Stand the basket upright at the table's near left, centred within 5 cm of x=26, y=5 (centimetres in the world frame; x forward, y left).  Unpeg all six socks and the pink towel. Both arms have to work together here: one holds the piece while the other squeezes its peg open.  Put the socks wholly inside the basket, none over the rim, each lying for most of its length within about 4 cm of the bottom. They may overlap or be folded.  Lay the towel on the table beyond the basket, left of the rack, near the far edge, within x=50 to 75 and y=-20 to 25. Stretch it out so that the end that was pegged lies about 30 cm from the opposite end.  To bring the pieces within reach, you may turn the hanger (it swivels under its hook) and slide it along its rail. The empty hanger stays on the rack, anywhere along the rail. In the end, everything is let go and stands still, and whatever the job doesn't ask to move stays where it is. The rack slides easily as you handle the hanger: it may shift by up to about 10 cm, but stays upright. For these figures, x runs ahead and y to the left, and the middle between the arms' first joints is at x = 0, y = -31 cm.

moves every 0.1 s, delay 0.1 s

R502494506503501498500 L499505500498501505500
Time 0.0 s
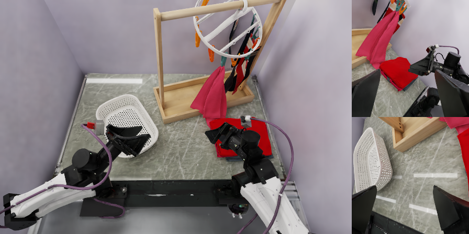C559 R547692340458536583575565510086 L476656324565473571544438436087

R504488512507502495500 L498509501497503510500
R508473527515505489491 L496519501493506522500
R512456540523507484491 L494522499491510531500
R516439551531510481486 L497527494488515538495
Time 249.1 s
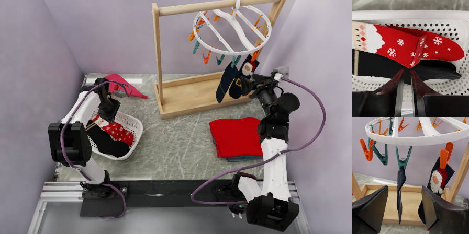C559 R574638376469480593595501532052 L425717366508598521593501463012

L500541492493499501500
L500541494494499501500
L500540494495498500500
L500537495496498500500
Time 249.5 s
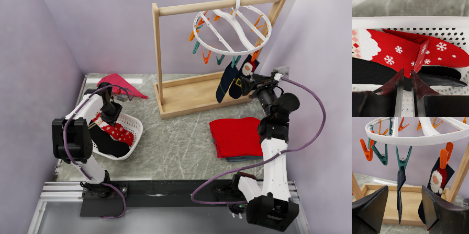C559 R574638376469480593595501532052 L425724366507598518593501462012

L501536494496498500500
L501531493496499500500
L501527492495499500500
L500513488497498499504
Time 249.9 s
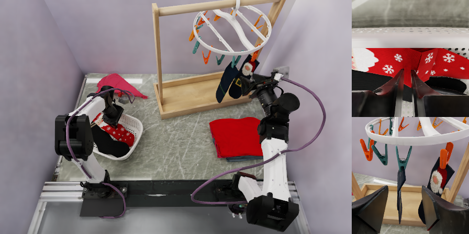C559 R574638376469480593595501532052 L426731368506598519593501462012

L500502485498498499500
L499481480502498497514
L498461477506498495512
L498449475508499494518
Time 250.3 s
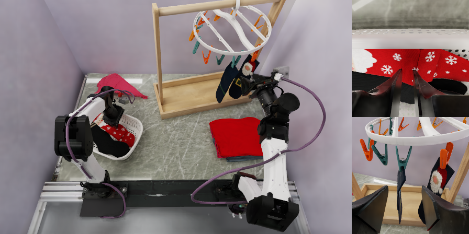C559 R574638376469480593595501532052 L426729368507597523593503462022

L499449472508499492511
L500467473502500493511
L501481478499500493500
L503494484496500495500
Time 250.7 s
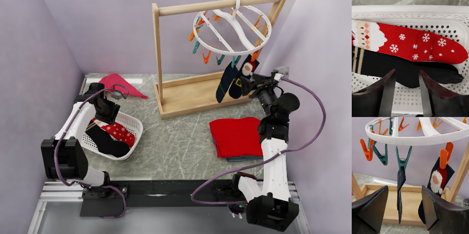C559 R574638376469480593595501532052 L425713364509593536593505463037

L502501488496500495500
L502503491496500496500
L502502493497500496500
L501502493497499497500
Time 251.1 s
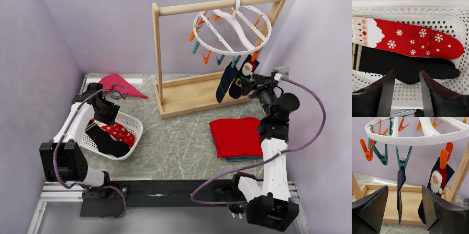C559 R574638376469480593595501532052 L425711362511593535593503462039

L501502494497499497500
L501502495498499497500
L501501496
L501501498
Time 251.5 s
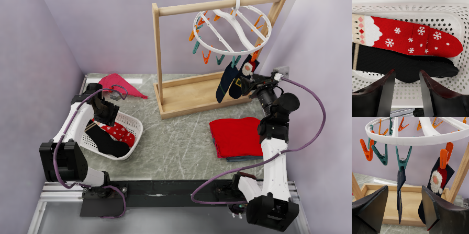C559 R574638376469480593595501532052 L425711361513593534593501463039

L501501498
hold
hold
hold
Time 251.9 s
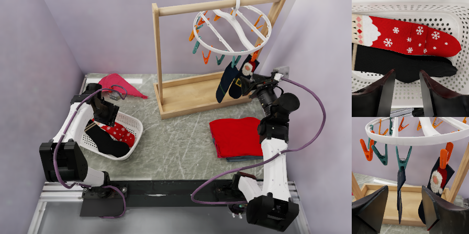C559 R574638376469480593595501532052 L425711360514593534593500463039

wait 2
L500502499
R498501507500495500500 L505494501505500498508
R496502515500490500500 L511486503510501496508
R491502529500480500500 L524468508523501491525
R485502540500471500500 L535453514534502486520
R479501539500473500500 L547442520541503482531
